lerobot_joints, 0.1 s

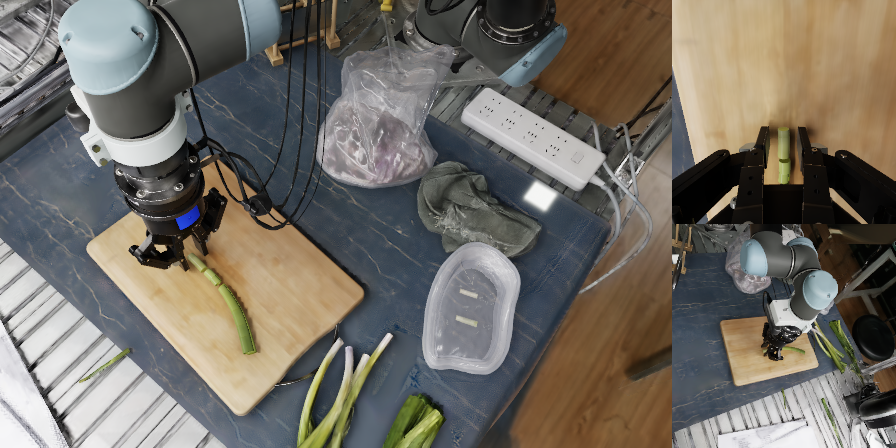R joints -13 -71 91 -110 -90 85, 616 -34 39, 1 1 -100, -99 12 -1, 28. Camera 793 317 754, -41 -27 -87, -60 80 4
{"j1.pos": -13.1, "j2.pos": -70.5, "j3.pos": 91.5, "j4.pos": -110.5, "j5.pos": -89.7, "j6.pos": 85.5, "grip.pos": 33}

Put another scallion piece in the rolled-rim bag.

{"j1.pos": -12.2, "j2.pos": -70.0, "j3.pos": 91.5, "j4.pos": -110.7, "j5.pos": -90.3, "j6.pos": 86.4, "grip.pos": 12}
